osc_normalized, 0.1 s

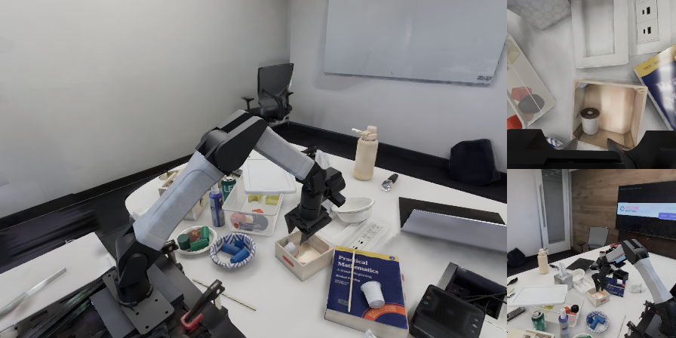R 445 -89 104, 27 23 -94, -14 -95 -27, 47. Camera -105 -469 663, 63 63 -44, 69 -72 -4

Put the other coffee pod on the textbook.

[0.000, 0.000, 0.000, 0.000, 0.000, 0.000, -0.27]
